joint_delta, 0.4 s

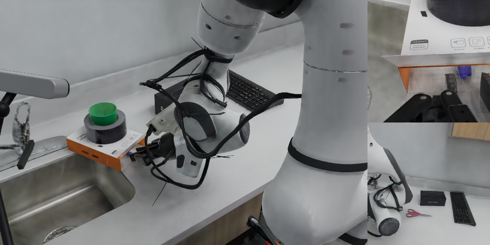R joints -5 11 2 -149 141 137 19, 526 49 22, 77 40 -50, 42 -91 -8, 25. Camera -166 416 645, 66 -50 -56, -61 -80 0

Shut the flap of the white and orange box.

R488376494412454539545499
